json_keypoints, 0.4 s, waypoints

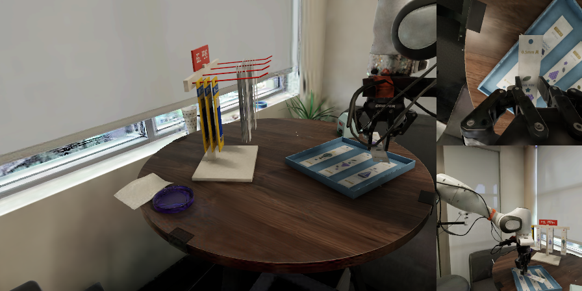R 496 -88 74, 1 1 -100, 90 43 1, 32. Camera 302 626 386, 67 -63 -39, -71 -70 -9
{"arm": {"points": [495.0, -88.4, 194.0, 472.9, -98.9, 73.7, 520.0, -76.5, 74.4]}}

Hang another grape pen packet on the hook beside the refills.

{"arm": {"points": [491.1, -90.7, 206.6, 486.3, -81.9, 86.6, 505.7, -86.8, 87.2]}}
